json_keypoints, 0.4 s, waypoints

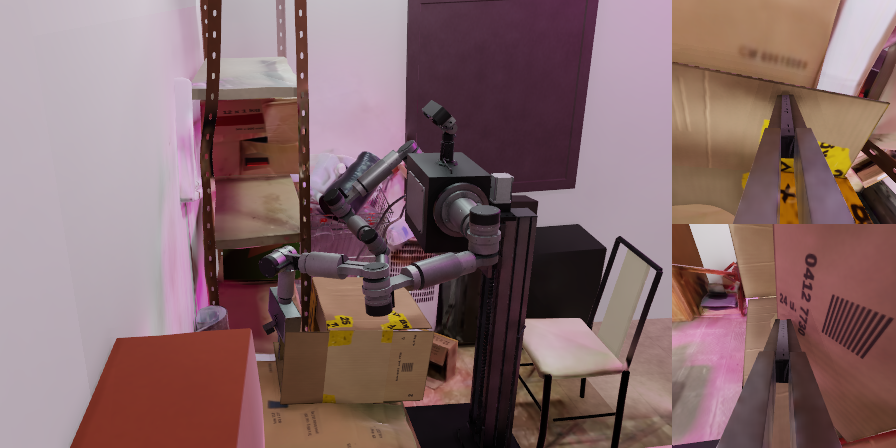R 221 226 154, 15 93 -33, 99 -13 9, 0. L 515 277 103, 9 -6 -99, 24 -97 8, 0. Camera 527 1773 1033, -10 -93 -34, -99 11 0
{"right": {"points": [202.6, 114.5, 193.9, 210.8, 227.6, 153.3, 230.5, 225.0, 155.1]}, "left": {"points": [504.6, 284.6, 221.9, 517.3, 267.2, 103.4, 512.5, 286.5, 101.7]}}

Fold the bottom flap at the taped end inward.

{"right": {"points": [217.2, 125.6, 192.9, 234.4, 238.0, 153.3, 253.9, 233.9, 155.1]}, "left": {"points": [504.5, 284.7, 222.0, 517.2, 267.3, 103.5, 512.3, 286.6, 101.9]}}
